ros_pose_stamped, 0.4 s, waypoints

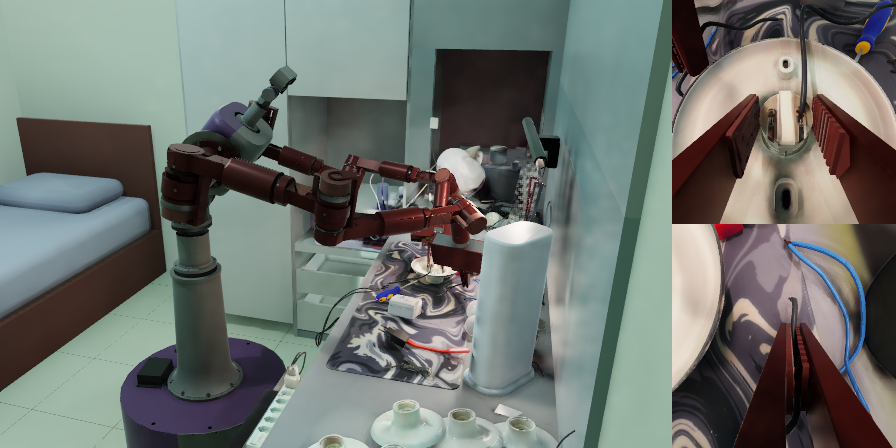R 832 -138 37, 19 40 -90, 91 -41 0, 2. L 751 -62 57, -8 -71 -70, -99 11 0, 33. Base. Camera 618 -1658 754, -9 93 -34, 99 10 0
right_pose: {position: {x: 0.8321, y: -0.1380, z: 0.0373}, orientation: {x: -0.818, y: -0.528, z: -0.193, w: 0.123}}
right_gripper: {position: 0.0020}
left_pose: {position: {x: 0.7507, y: -0.0624, z: 0.0568}, orientation: {x: 0.616, y: -0.687, z: 0.257, w: 0.287}}
left_gripper: {position: 0.0335}
base: {forward: 0.0000, left: 0.0000, turn_left: 0.000}

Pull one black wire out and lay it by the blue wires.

right_pose: {position: {x: 0.8320, y: -0.1353, z: 0.0321}, orientation: {x: -0.816, y: -0.531, z: -0.196, w: 0.121}}
right_gripper: {position: 0.0184}
left_pose: {position: {x: 0.7525, y: -0.0583, z: 0.0560}, orientation: {x: 0.619, y: -0.686, z: 0.256, w: 0.284}}
left_gripper: {position: 0.0000}
base: {forward: 0.0000, left: 0.0000, turn_left: 0.001}
